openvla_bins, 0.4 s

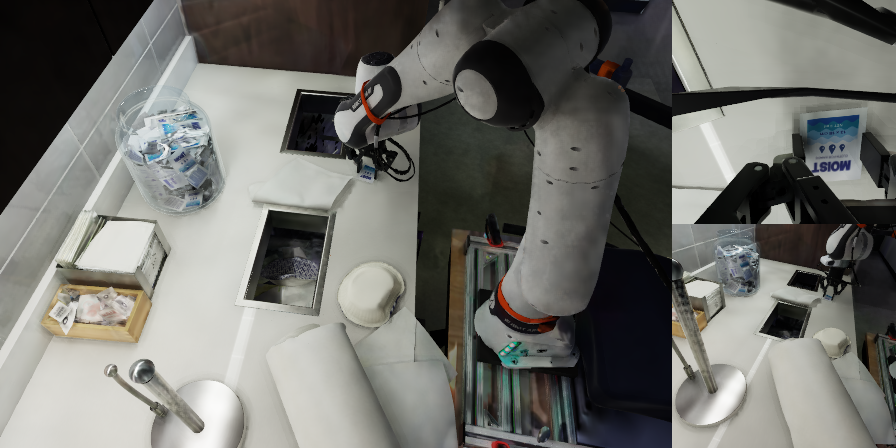R 86 -140 1228, -1 59 81, 90 35 -25, 46. Camera 917, 0 -59 -81

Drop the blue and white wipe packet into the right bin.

111 92 118 128 128 128 17
